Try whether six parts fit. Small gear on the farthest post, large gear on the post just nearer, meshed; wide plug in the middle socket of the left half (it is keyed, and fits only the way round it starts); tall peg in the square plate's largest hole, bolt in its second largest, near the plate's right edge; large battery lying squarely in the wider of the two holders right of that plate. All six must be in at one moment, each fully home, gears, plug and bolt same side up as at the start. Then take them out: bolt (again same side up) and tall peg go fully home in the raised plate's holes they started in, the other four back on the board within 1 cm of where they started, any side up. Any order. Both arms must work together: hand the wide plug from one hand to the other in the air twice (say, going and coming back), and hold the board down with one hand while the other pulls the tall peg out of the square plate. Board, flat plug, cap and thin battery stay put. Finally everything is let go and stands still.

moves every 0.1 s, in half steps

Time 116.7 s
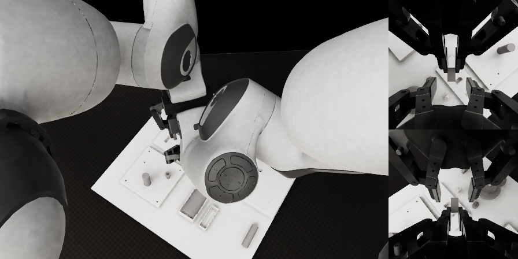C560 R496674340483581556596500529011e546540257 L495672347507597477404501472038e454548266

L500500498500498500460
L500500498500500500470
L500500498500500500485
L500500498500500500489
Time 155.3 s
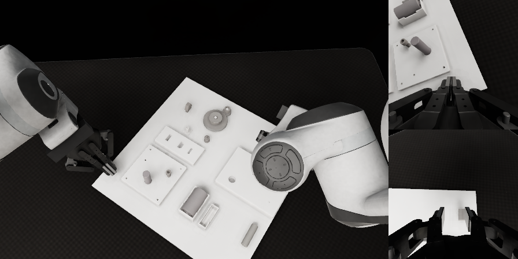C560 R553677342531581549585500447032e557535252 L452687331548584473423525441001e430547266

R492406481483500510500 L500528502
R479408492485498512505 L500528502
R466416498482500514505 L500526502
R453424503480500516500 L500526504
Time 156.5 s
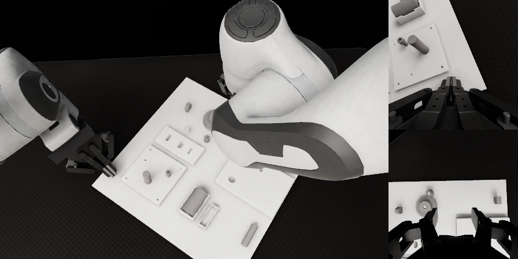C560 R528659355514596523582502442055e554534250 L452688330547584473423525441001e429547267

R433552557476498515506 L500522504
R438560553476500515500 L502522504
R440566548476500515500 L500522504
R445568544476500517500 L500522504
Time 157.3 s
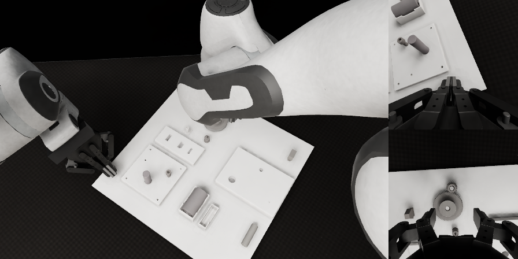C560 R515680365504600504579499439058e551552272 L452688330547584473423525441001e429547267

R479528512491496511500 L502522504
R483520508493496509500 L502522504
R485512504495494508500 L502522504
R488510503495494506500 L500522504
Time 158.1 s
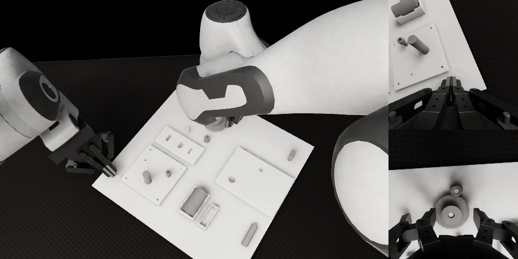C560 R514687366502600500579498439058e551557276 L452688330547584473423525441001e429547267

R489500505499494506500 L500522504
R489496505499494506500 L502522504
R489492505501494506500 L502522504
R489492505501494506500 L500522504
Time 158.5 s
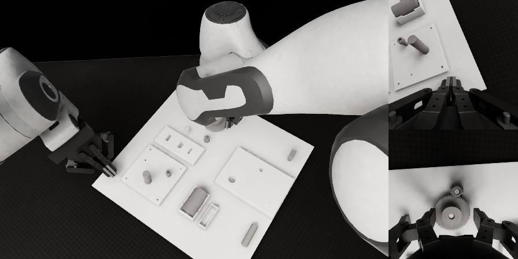C560 R514688366502600500579498439058e551558277 L452688330547584473423525441001e429547267

R490492503501494506500 L500522504
R492494503502496504500 L500522504
R494494501 L502522504
R498496500 L502522504
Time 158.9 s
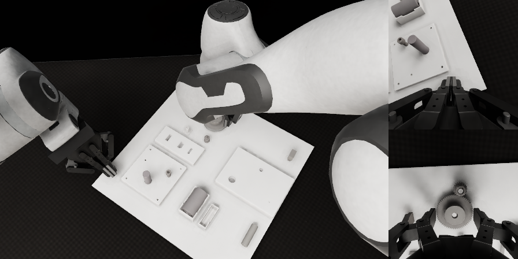C560 R512687367500600500580500440058e551558277 L452688330547584473423525441001e429547267

R498496498 L502522504
R500496498 L500522504
R500496498 L500522504
R502498498 L502522504
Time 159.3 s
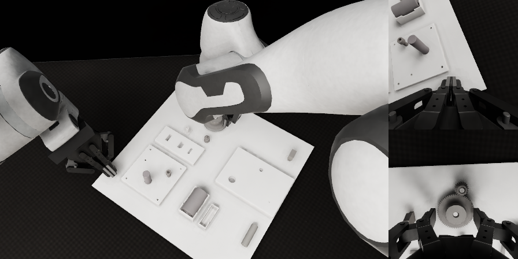C560 R512687367499600500580501441058e551558277 L452688330547584473423525441001e429547267

R502498498 L502522504
R504498498 L500522504
R504496498 L500522504
R504496498 L502522504
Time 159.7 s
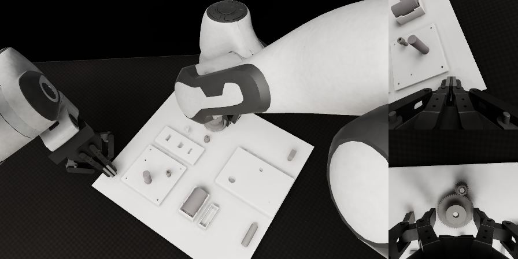C560 R512687367500600501581500441058e550558277 L452688330547584473423525441001e429547267

R502496498 L502522504
R502498498 L500522504
R500498496 L500522504
R500500496 L502522504
R500500496 L502522504
R500500496 L502522504
R502500496 L500522504
R502500496 L500522504
R502500496 L502522504
L500522504
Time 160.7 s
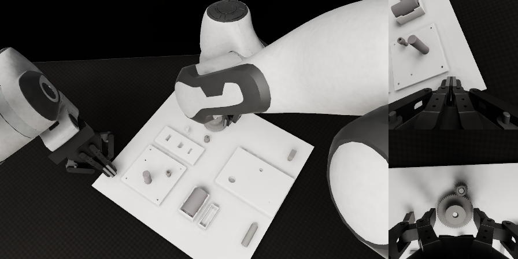C560 R512687367500600501580500441058e550558277 L452688330547584473423525441001e429547267

L500522504
L500522504
L500522504
R500500500500500500460 L502522504
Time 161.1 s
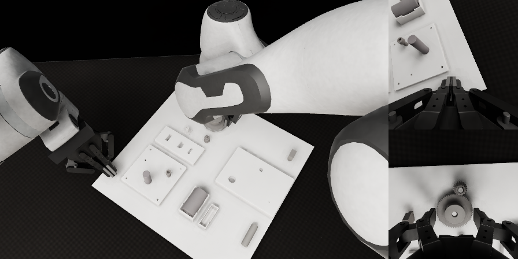C560 R512687367500600501580500441057e550557276 L452688330547584473423525441001e429547267

R500500500500500500460 L502522504
R500500500498500500460 L500522504
R500500500498500500460 L500522504
R500502500498500500469 L500522504
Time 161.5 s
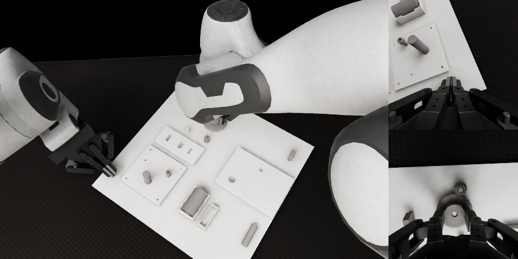C560 R512687367500600501580500441031e550557276 L452688330547584473423525441001e429547267

R500502500498500500469 L502522504
R500502500498500500469 L502522504
L500522504
L500522504
L502522504
L502522504
R500492500 L500522504
R500484500 L500522504
R498476500 L500522504
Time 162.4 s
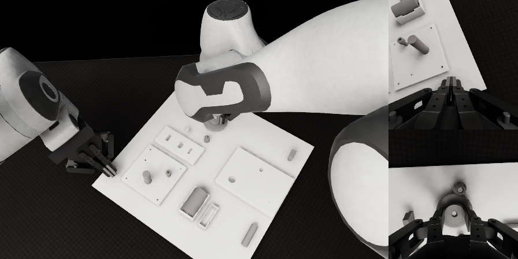C560 R513686367500600500580500440031e550557276 L452688330547584473423525441001e429547267

R498470500 L500522504
R498464500 L502522504
R498462500 L500522504
R498460500 L500522504
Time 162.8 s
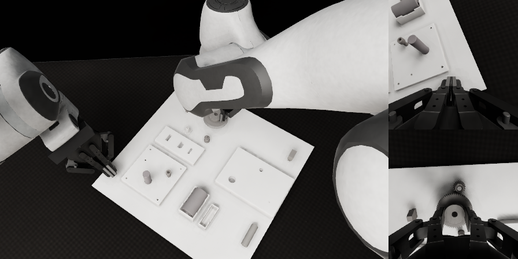C560 R513682367501600499580499440031e551555275 L452688330547584473423525441001e429547267

R498462500 L500522504
R515464492 L500522504
R530466485 L500522504
R556478470 L500522504
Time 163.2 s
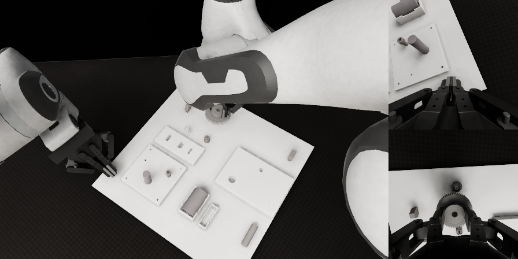C560 R514678366501600499580498439031e552553273 L452688330547584473423525441001e429547267

R577486458 L500522504
R583492455 L502522504
R586500453506496505490 L500522504
R584504453506496505490 L500522504
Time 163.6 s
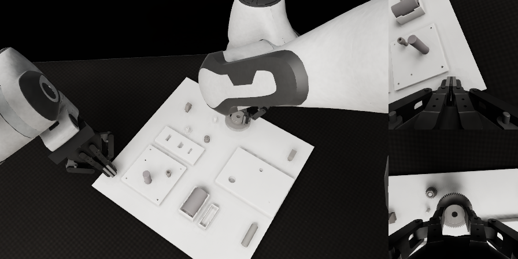C560 R527678361501600497579497439031e556548269 L452688330547584473423525441001e429547267

R580506453506496503490 L502522504
R558504464506496503490 L500522504
R548504469508496503490 L500522504
R541506476508496503490 L500522504
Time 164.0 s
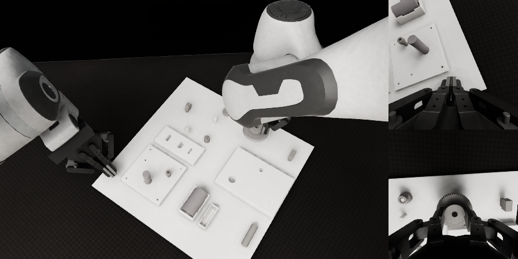C560 R537680355501600497579497439031e560545267 L452688330547584473423525441001e429547267

R539508478508496503490 L500522504
R536508482508496503490 L500522504
R534506486508496503490 L500522504
R523502491506496503490 L502522504
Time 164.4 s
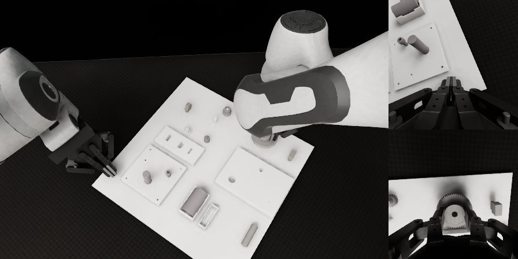C560 R542682352501600497579498439031e562545266 L452688330547584473423525441001e429547267

R517502494506496503490 L500522504
R510504497508496503490 L500522504
R506508499508496501490 L500522504
R506512499508496501490 L500522504
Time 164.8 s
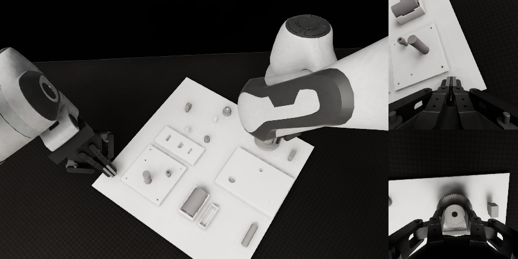C560 R543684351500600497579498439031e562545266 L452688330547584473423525441001e429547267

R508514501506494501490 L500522504
R506512503506494501490 L500522504
R505510507506494501490 L500522504
R503508508508496501490 L500522504
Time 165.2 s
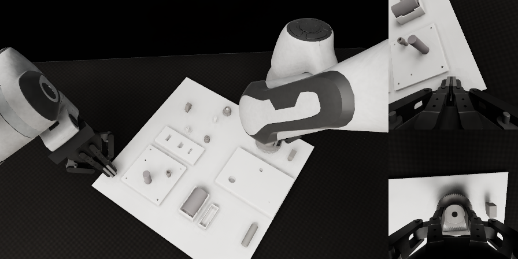C560 R544684350501600497579498439031e562545266 L452688330547584473423525441001e429547267

R503508508508496501490 L500522504
R501508508508496501490 L500522504
R501506508506496501490 L500522504
R501506506506496501490 L500522504
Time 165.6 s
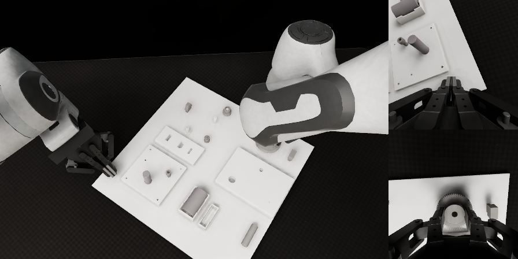C560 R544685351500600499580499439031e562545266 L452688330547584473423525441001e429547267

R502504504 L500522504
R502504504 L500522504
R502502502 L500522504
L500522504
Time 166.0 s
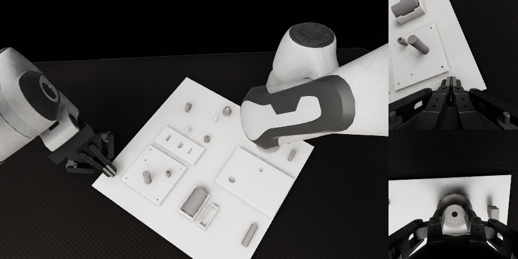C560 R544685351500600500580501440031e562545266 L452688330547584473423525441001e429547267

L500522504
L500522504
R500506500 L500522504
R500510500 L500522504
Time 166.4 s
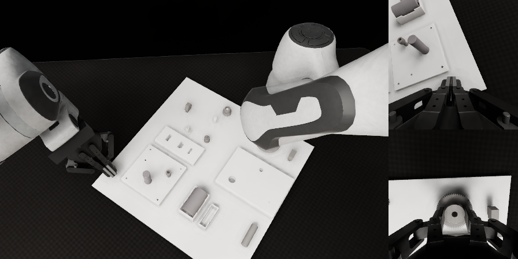C560 R544685351500600501581500441031e562545266 L452688330547584473423525441001e429547267

R500514500 L500522504
R500514500 L500522504
R500512500 L500522504
R500508500 L500522504
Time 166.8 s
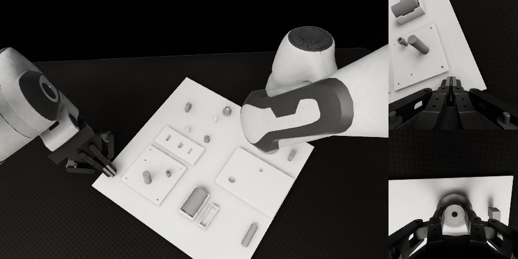C560 R544687351500600501581500441031e562545267 L452688330547584473423525441001e429547267

R500506500500500500520 L502522504
R500506500500500500520 L500522504
R500506500498500500520 L500522504
R498504500498500500513 L500522504
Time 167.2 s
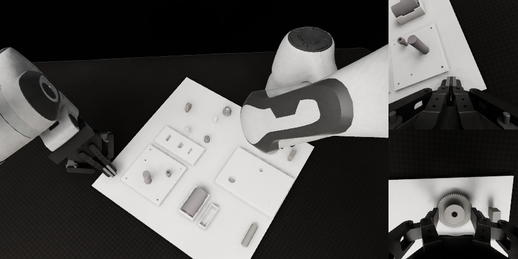C560 R544687351500600500581500441050e563546267 L452688330547584473423525441001e429547267

L500522504
L500522504
L500522504
L500522504
L500522504
L500522504
L500522504
R500488502 L500522504
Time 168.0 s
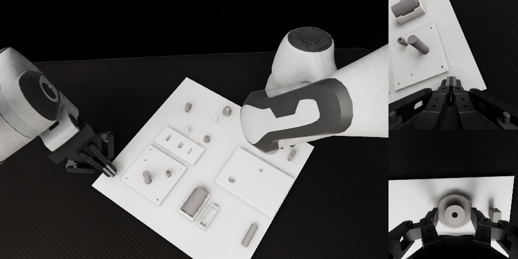C560 R544687351500600500581500441051e563546267 L452688330547584473423525441001e429547267

R500476500 L502522504
R498464500 L500522504
R498454496 L500522504
R499442492 L500522504
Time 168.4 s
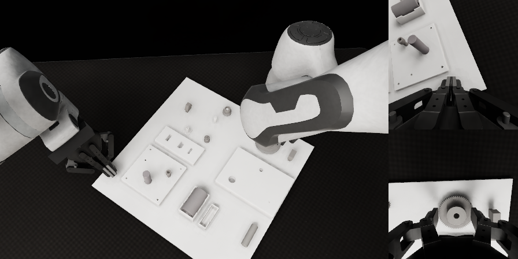C560 R544685353501600500581500441051e562545267 L452688330547584473423525441001e429547267

R497434488 L500522504
R495412489 L500522504
R491394491 L500522504
R473376505 L500522504
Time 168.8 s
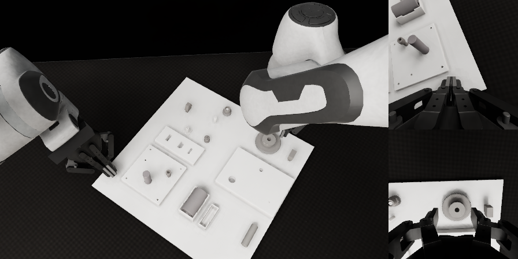C560 R544675354502600500581498442051e562542262 L452688330547584473423525441001e429547267

R458366517 L500522504
R440392532 L500522504
R429424540499502506500 L500522504
R427458542499504506500 L500522504
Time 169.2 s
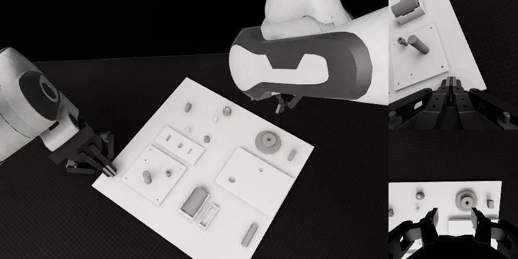C560 R538659360502600502582499443051e561539259 L452688330547584473423525441001e429547267

R425500544497506506500 L500522504
R422534548495506506500 L500522504
R426552548495506506500 L500522504
R435572545496506504495 L500522504
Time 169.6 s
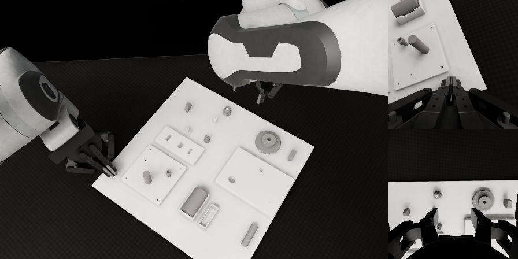C560 R528662366500600501582500443051e558544264 L452688330547584473423525441001e429547267

R445582542498506502495 L500522504
R455582539 L500522504
R466578532 L500522504
R477568528 L500522504
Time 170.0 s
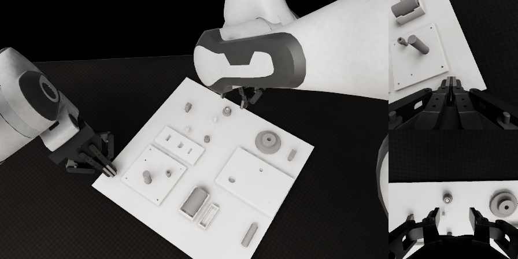C560 R522675370500600499582500442046e556552273 L452688330547584473423525441001e429547267

R484554520 L500522504
R488542517 L500522504
R488530515 L500522504
R491524513 L500522504
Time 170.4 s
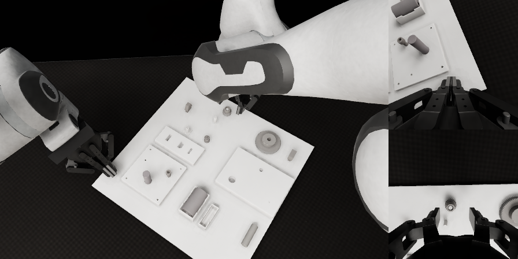C560 R521682372500600499582500442046e555557277 L452688330547584473423525441001e429547267

R491518511 L500522504
R491518509 L500522504
R491516509 L500522504
R493518507 L500522504
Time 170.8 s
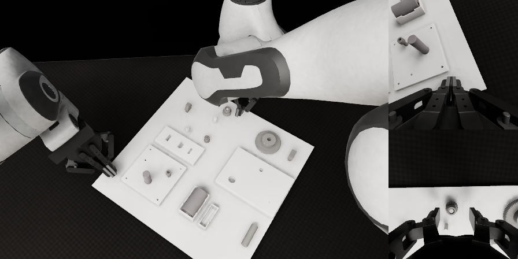C560 R521685372500600499582500442046e555559278 L452688330547584473423525441001e429547267

R493516507 L500522504
R493510507 L500522504
R493504507 L500522504
R493500509 L500522504
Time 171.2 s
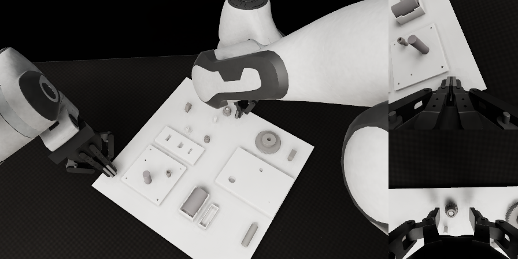C560 R521687372500600499582500442046e554560279 L452688330547584473423525441001e429547267

R493498507 L500522504
R493498505 L500522504
R496498502 L500522504
R498500500 L500522504
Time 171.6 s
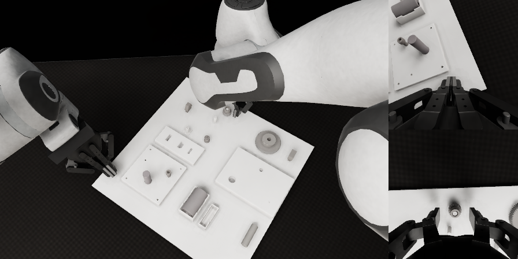C560 R520687373500600500581500441046e554560279 L452688330547584473423525441001e429547267

L500522504
L500522504
L500522504
L500522504
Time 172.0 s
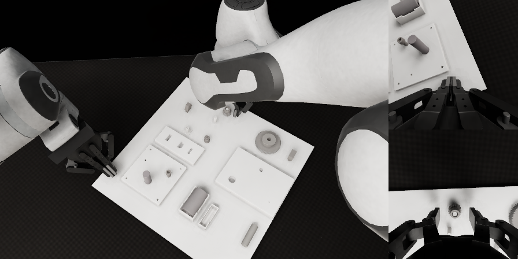C560 R520687373500600501580500441046e553560279 L452688330547584473423525441001e429547267

L500522504
L500522504
R500500500500500500460 L500522504
R500500500500500500460 L500522504
R500500500500500500460 L500522504
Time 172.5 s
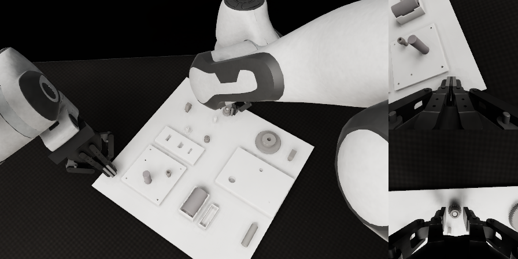C560 R520687373500600501580500441021e553560279 L452688330547584473423525441001e429547267

R500500500500500500472 L500522504
R500500500500500500486 L500522504
R500500498500500502486 L500522504
R500500498500500502486 L500522504
L500522504
L500522504
L500522504
L500522504
R500492498 L500522504
R500484498 L500522504
R500476498 L500522504
R500468498 L500522504
R500460498 L500522504
R500452498 L500522504
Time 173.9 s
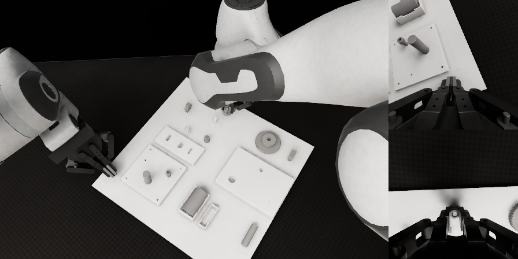C560 R520686373500600501580500441014e554560279 L452688330547584473423525441001e429547267

R500444498 L500522504
R500442498 L502522504
R503440490 L500522504
R508442483 L502522504
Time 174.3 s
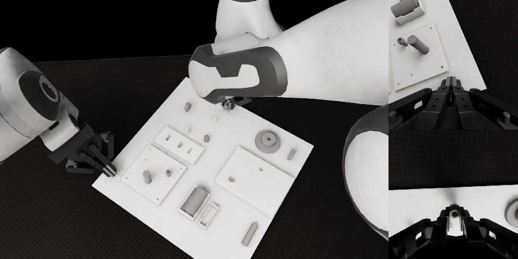C560 R520682374500600502580501441014e554557277 L452688330547584473423525441001e429547267

R519450454 L502522504
R531464421 L502522504
R527476422 L502522504
R530488411 L502522504
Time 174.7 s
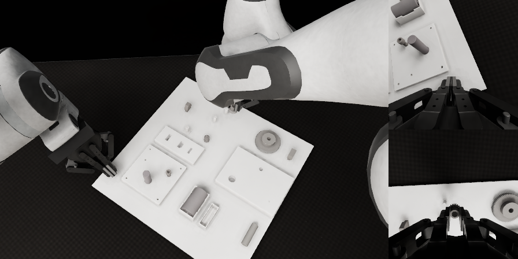C560 R524678369501600502580500440014e556552273 L452688330547584473423525441001e429547267

R530494407 L502522504
R531500405 L502522504
R523496422 L502522504
R520496430 L502522504
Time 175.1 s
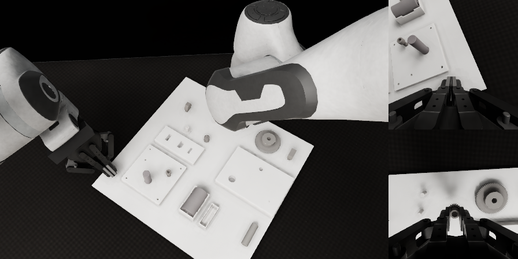C560 R528681359501600501580500440014e557547269 L452688330547584473423525441001e429547267

R517496441 L502522504
R516498445 L502522504
R515500451 L502522504
R515498457 L502522504
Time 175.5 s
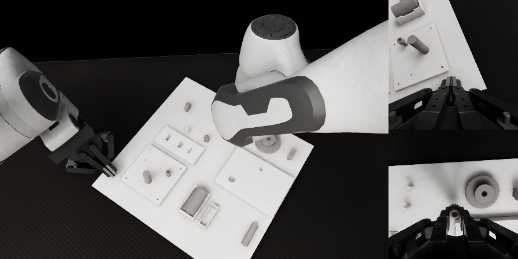C560 R530683353500600501580500440014e558545267 L452688330547584473423525441001e429547267

R510492467 L502522504
R507492475 L502522504
R504496480 L502522504
R504500482 L502522504
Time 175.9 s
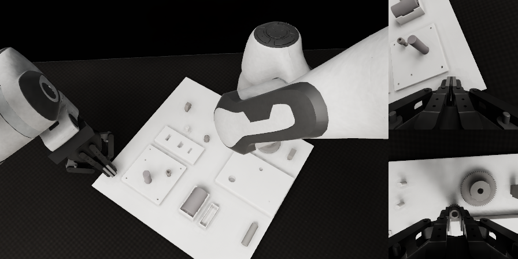C560 R530684351500600501580500439014e558545266 L452688330547584473423525441001e429547267

R506504485 L502522504
R506506485 L502522504
R507502489 L502522504
R507500491 L502522504
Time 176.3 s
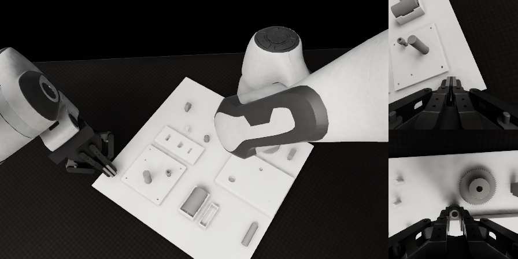C560 R530685349500600501580501440014e558545266 L452688330547584473423525441001e429547267

R507498493 L502522504
R505498494 L502522504
R505498494 L502522504
R505498494 L502522504
R505496494 L502522504
R504496496 L502522504
